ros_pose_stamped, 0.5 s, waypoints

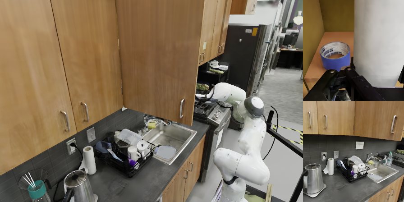R 677 -103 670, 96 0 -29, -1 -100 -1, 61. Camera -61 814 1038, 54 -73 -42, -81 -59 0
pose: {position: {x: 0.6771, y: -0.1031, z: 0.6698}, orientation: {x: -0.804, y: 0.006, z: -0.595, w: 0.003}}
gripper: {position: 0.0609}

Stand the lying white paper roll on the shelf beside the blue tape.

pose: {position: {x: 0.6777, y: -0.1110, z: 0.6803}, orientation: {x: -0.797, y: 0.000, z: -0.604, w: 0.002}}
gripper: {position: 0.0211}
